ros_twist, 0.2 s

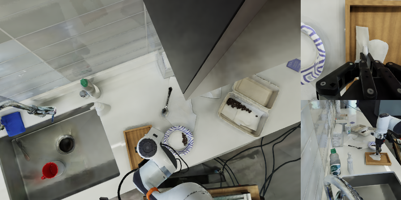R 363 255 44, 0 -1 -100, -13 99 0, 9. Camera 385 239 1285, 17 -1 -99, -10 -100 0

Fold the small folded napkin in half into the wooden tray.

twist: {linear: {x: 0.000, y: 0.000, z: 0.000}, angular: {x: 0.00, y: 0.00, z: 0.00}}
gripper: {position: 0.000}
